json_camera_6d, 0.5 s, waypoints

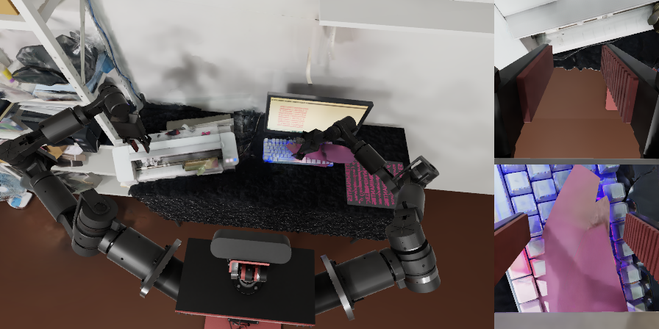R 246 -82 1516, -25 11 96, 29 -94 19, 75. L -438 -65 1258, -2 46 89, 100 9 -3, 40. Camera 1352, 2 -46 -89
{"right": {"position": [0.246, -0.082, 1.516], "rotation": [-0.923, -0.328, -0.204, 0.292, -0.938, 0.187], "gripper": 0.075}, "left": {"position": [-0.438, -0.065, 1.258], "rotation": [0.097, -0.883, 0.460, 0.995, 0.094, -0.029], "gripper": 0.040}}

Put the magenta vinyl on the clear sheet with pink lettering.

{"right": {"position": [0.246, -0.081, 1.519], "rotation": [-0.925, -0.324, -0.199, 0.289, -0.939, 0.185], "gripper": 0.064}, "left": {"position": [-0.439, -0.065, 1.258], "rotation": [0.096, -0.883, 0.460, 0.995, 0.094, -0.028], "gripper": 0.040}}
